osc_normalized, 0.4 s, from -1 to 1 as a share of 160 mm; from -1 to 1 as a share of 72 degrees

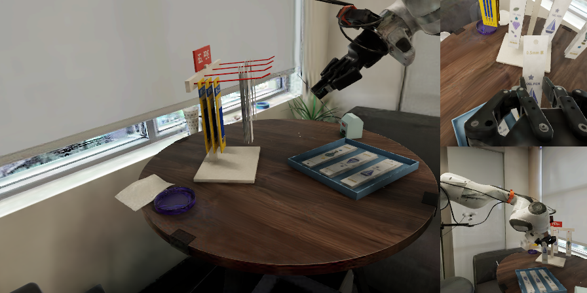R 643 -50 202, 57 51 -65, 71 -70 7, 32. Camera 302 626 386, 67 -63 -39, -71 -70 -9

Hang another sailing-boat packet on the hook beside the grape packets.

[0.198, 0.031, 0.082, 0.101, -0.077, -0.067, 1.00]
